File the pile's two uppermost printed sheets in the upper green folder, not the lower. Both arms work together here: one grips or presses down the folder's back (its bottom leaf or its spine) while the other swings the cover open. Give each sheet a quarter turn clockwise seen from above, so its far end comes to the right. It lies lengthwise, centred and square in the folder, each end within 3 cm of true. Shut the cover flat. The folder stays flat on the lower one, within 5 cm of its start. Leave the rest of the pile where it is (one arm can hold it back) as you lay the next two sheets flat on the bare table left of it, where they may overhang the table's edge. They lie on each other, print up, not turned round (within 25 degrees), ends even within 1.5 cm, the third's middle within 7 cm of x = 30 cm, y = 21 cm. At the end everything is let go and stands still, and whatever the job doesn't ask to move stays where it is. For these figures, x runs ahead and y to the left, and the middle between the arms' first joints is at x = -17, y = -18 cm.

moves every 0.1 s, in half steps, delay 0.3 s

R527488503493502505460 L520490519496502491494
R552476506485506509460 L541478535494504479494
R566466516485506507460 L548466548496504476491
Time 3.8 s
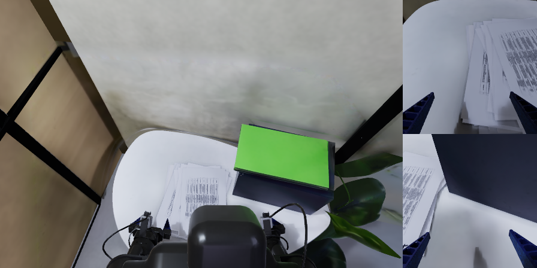C559 R558794320485558580598501517104e581729204 L451794321512557581599501485104e436733204

R566466516486506511460 L547470546494504477494
R568464516488506510460 L548468548494504477491e467542561
R568466516488506510460 L545468546494506477493e464540566
R566462516488506510473 L549470546496506476490
R566462514490506510491 L545472546494504477493
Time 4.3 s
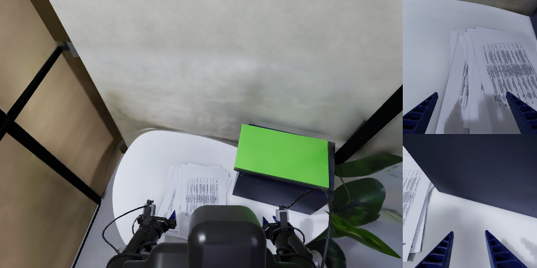C559 R573788321482568571598516510027e597724210 L462788331526559576596479484091e432742214

R564458514492504510500 L547474544492504477491
R563458512492506510500 L545472546494504477494
R562454515493504507500 L547474546494504477491e485524572
R559452513493504507500 L545474544494504477493e486518574
R558450513495504507500 L547476542492506477491
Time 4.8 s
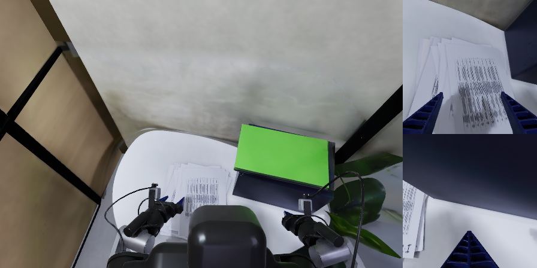C559 R588776325476572565596529503000e615710218 L477780343544556570587455481076e428751234

R554450514495502507500 L545476544492504477494
R552448515495502507500 L545474546494504477491
R550444515497502505500 L547474544491504475493
R548442517499502504500 L545476544491504475490
R546442518499500506500 L545476544492504477493e502500563
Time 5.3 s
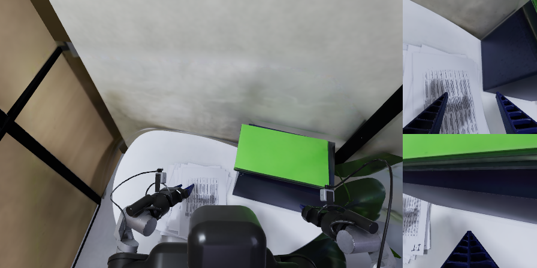C559 R600765327471573561593537500000e620700222 L488774353557550565576437481064e427755250

R546444520499500506500 L545476546492502477491e499496561
R549444521499502506500 L547474544494504477494
R550446525501502508500 L549476544491504475491
R550450529504502509500 L547476544491504475493
R550460537507502513500 L545474544492504477491e508490555
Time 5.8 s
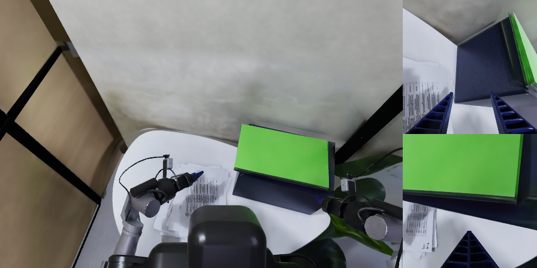C559 R611750331467573560591542499000e624697228 L500767364570540559559421484050e429756265

R551468545509500515500 L545474546492504477493e507486556
R550484550513500516500 L547476544492504477491
R547496556517502517500 L547478544492504477493
R541510557519500517500 L547476544491504475491
R536518560521500514500 L545476546491502475493e518480552
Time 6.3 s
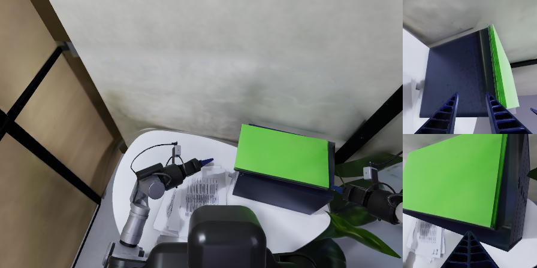C559 R623741341458564565585553503000e627698239 L513760375580528554539409489036e434754279

R531522555519500513500 L540478541492502479491e511478549
R523520547516498511500 L535486534495504485494
R519514537514498510500 L530488527495502485500
R510506520507500507500 L516494517496500491500
R510506519505500505500 L511494514497500494493e492486520
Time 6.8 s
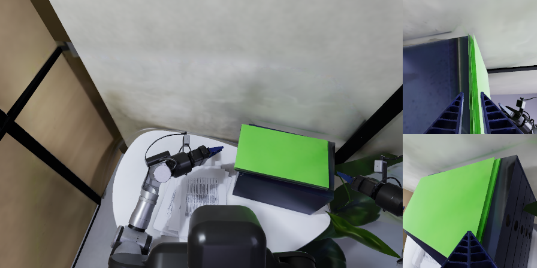C559 R632745355451546574578560514000e628706253 L524753385586514549520402494023e439750291

R508506521507498503500 L513492516497500493493e490484522
R508508519507500503500 L515498513497502494500
R507506515507500503500 L512498510497502494500
R506506511 L510496508
R504504511503500504500 L507496507499500496500
